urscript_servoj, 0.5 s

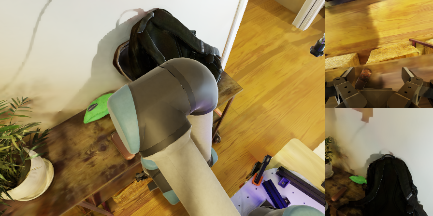R joints -181 -28 131 -197 -90 192, 405 122 220, 7 0 -100, 23 97 1, 85. Camera 191 240 1226, 38 -31 -87, -63 -78 0
servoj([-3.1677, -0.4824, 2.2853, -3.4435, -1.5730, 3.3448])
rq_move(0)

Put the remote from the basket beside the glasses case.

servoj([-3.1689, -0.1340, 2.1004, -3.5691, -1.5833, 3.4882])
